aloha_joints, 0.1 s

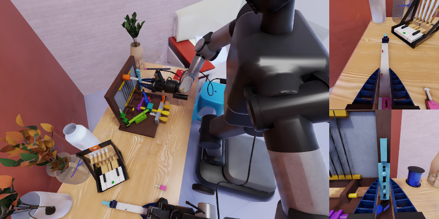R joints -41 -32 83 -75 59 73 38, 522 -154 148, 100 -2 1, -2 -100 0, 26. L joints 23 56 -16 -79 49 -19 84, 305 511 40, 86 6 -50, 7 -100 0, 24. Camera 220 458 796, 13 -55 -83, -97 -22 -1
[0.401, 0.981, -0.285, -1.380, 0.863, -0.324, 1.469, 0.24, -0.707, -0.559, 1.453, -1.309, 1.034, 1.282, 0.665, 0.25]

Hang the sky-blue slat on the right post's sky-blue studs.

[0.401, 0.981, -0.285, -1.380, 0.863, -0.324, 1.469, 0.23, -0.704, -0.549, 1.457, -1.287, 1.038, 1.276, 0.678, 0.21]
